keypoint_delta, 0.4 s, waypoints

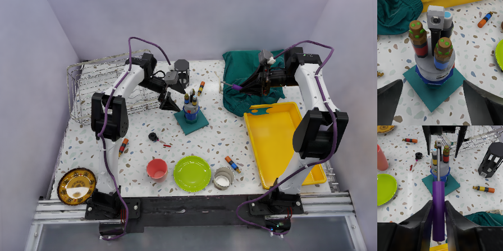R 189 698 549, -97 21 10, 10 1 99, 17. L -36 819 579, 91 36 -20, -21 -3 -98, 85. Camera 961, 0 87 49, 100 0 0

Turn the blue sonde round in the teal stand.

R500500500501500517498500483 L542500487497502496502498504
